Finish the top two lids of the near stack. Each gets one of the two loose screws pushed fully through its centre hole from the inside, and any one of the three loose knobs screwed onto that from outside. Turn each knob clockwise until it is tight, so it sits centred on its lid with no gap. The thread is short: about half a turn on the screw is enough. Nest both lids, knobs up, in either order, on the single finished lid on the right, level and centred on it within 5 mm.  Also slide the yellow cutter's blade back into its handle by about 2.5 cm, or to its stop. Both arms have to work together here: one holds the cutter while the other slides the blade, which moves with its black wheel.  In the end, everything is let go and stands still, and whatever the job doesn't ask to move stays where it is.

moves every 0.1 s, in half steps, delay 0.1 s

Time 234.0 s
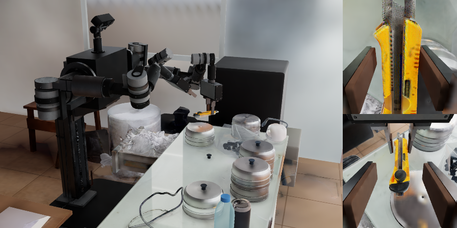C520 R533647736567564537548500412037e470615627 L558678752500600500545500411033e541654820

L527536571500534500490e515528575
L530548591500542500490e515536597
L526550597500544500490e511536603
L517542585502538499490e504530590
L508528557502524499490e500518558
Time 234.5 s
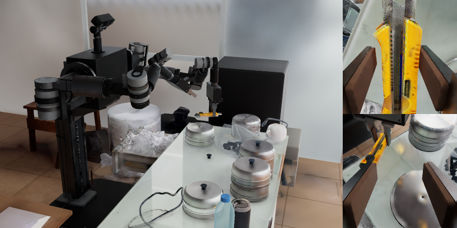C520 R533647736567564537548500412037e470615627 L564688772501600500512500401033e543659835

L502512523500508500490e500508523
L500502506
hold
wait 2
L500512500
L500524500
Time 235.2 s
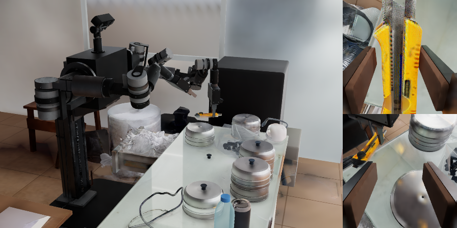C520 R533647736567564537548500412037e470615627 L564691775501600500508500400033e543662841

L500528500
L500526500
L500524500
L500522500
L500516500
